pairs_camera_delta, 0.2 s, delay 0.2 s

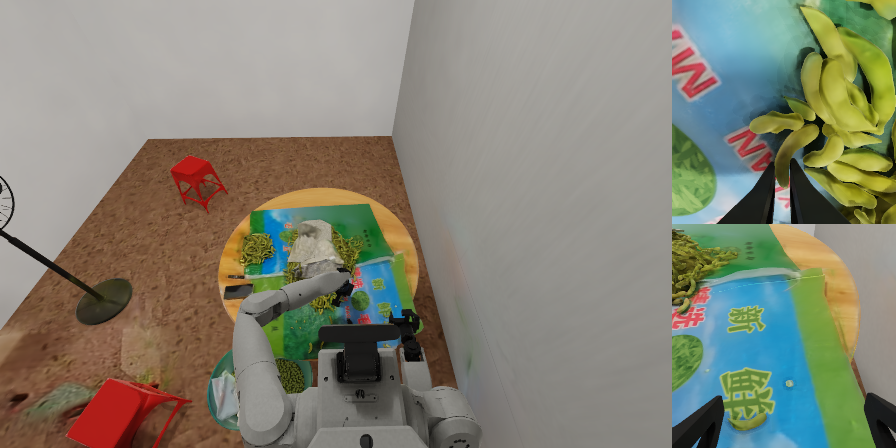R 306 418 1272, 1 -46 89, 100 -3 -3, 89. L 39 376 1455, 3 60 80, -92 -29 25, 9. Camera 1370, 0 -64 -76

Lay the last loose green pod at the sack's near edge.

R: grip=-1 | L: position x=+6 y=-20 z=-19 rotation rx=+0.2 ry=+0.5 rz=+0.3 grip=-2
